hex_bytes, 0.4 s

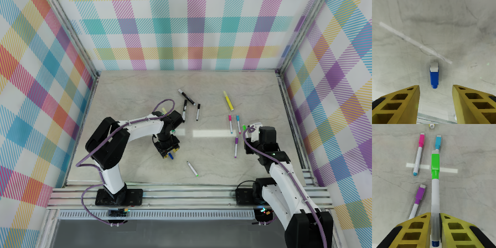R 282 865 406, -9 75 66, 99 1 13, 8. L -89 916 368, 11 98 -17, 83 1 56, 36. Camera 952, -1 87 50, 100 1 0

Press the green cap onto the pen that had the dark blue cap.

867A368957697E1897FFF8038097FE7F47EB802987
